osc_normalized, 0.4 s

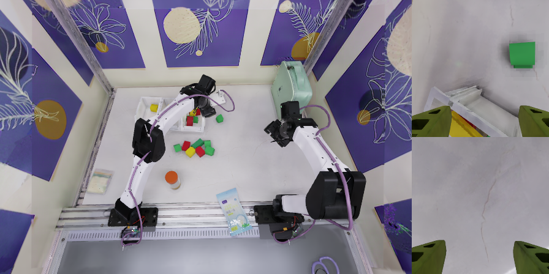R 317 -314 124, 41 -1 -91, -66 -69 -29, 50. L 496 -29 119, 47 -28 -84, -87 -31 -38, 50. Camera -112 -8 853, 51 0 -86, -2 -100 -1

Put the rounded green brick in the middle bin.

[0.000, 0.000, 0.000, 0.000, 0.000, 0.000, -0.08, -0.038, -0.139, -0.114, -0.042, 0.033, 0.056, -0.08]
